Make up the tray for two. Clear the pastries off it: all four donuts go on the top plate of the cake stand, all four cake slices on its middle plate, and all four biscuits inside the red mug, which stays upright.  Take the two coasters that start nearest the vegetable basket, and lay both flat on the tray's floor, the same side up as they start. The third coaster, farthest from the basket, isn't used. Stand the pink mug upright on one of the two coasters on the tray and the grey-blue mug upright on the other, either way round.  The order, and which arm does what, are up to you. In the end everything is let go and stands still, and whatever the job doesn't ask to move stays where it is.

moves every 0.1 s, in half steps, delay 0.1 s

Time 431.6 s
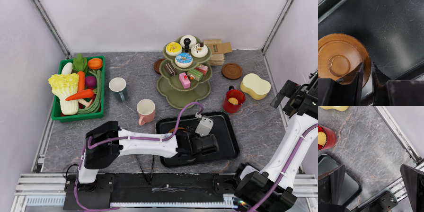C560 R611673345538575554581501441092 L525718334522572566589514456012

L508500507510496501490
L507494509510496501490
L505494508510496501490
L503494508508496503490
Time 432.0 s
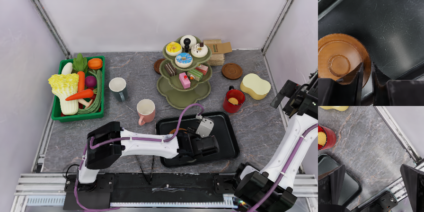C560 R611673345538575554581501441092 L526719334522572566589513456012

L503494508508496503490
L504496506508496503490
L500496504506496502490
L496498502
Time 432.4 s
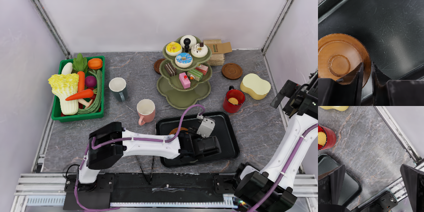C560 R611673345538575554581501441092 L527718334521570568589514457012

L494500502
L494500502
L494502500
L496502500
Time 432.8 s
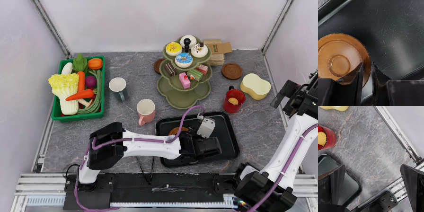C560 R611673345538575554581501441092 L527718335520569569590516459012

hold
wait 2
L502520502
L502538504498502498490
L504540504
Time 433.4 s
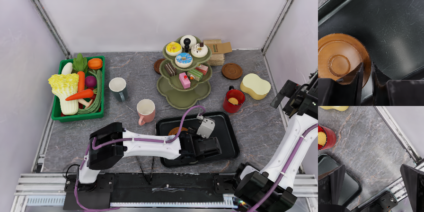C560 R611673345538575554581501441092 L527719335520569569590516459012

L500548502
L500546500
L498544502
L498542502
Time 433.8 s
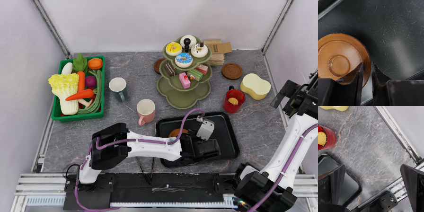C560 R611673345538575554581501441092 L527723335520569569590515459012

L496538502
L496534502
L496532502
L496532502
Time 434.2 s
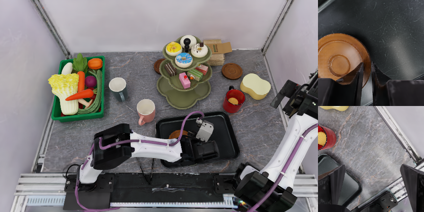C560 R611673345538575554581501441092 L527726335521569569590515459012

L496532502
L494528502
L492524501
L492520501
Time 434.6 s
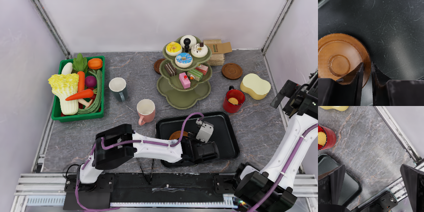C560 R611673345538575554581501441092 L528729335521569570590515459012

L492518501
L492516501
L492518501
L492516501498502504515
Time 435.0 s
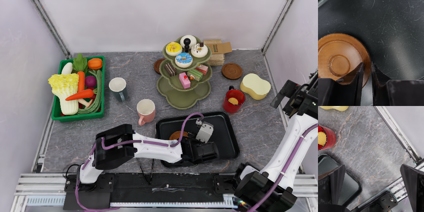C560 R611673345538575554581501441092 L527730335521569570590515458012

L496510502498502502515
L496508500498500502513
L496508498
L498506496
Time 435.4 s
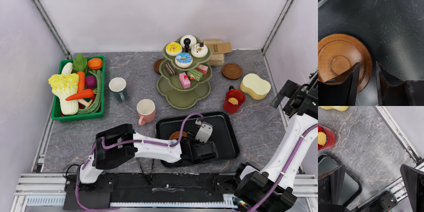C560 R611673345538575554581501441092 L527730335521569570589515458025

L498506496
L498506496
L498506496
L498506496
L498506496
L498506496
L498504496
L498504496
L498504498
L498504498
L498504498
L498504498
L498504498
L498504498
L498504498
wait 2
L502484500500500496500
L506466500501500492500
L498454500500500494500
L488442497
L474406498497500508500
L462370499499502518500
L457332517504500506500
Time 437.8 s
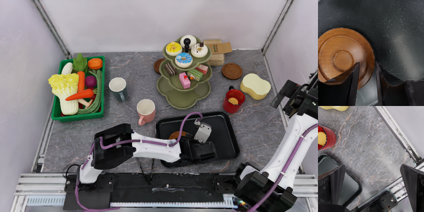C560 R611673345538575554581501441092 L522729333516574566588520456025

L474342522508500495500
L464338534511500483500
L451342543513500481500
L435342546513502483500
